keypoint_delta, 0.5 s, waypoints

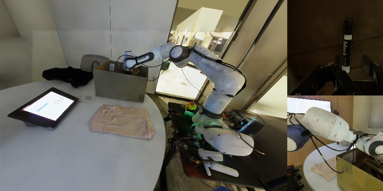R -112 464 945, 2 100 1, -29 2 -96, 46. Camera 513, 8 52 85, 99 -15 0

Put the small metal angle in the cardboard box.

R498319497494501494498499502
